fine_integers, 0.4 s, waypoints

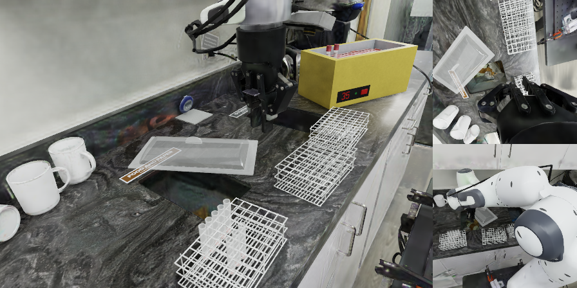R 412 298 183, 0 -3 -100, -99 13 0, 27. Camera 105 671 414, 66 -57 -49, -68 -73 -7
41162,29787,18271,20616,-23470,328,2678

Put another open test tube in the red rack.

39638,40517,14463,24480,-19670,50,2670
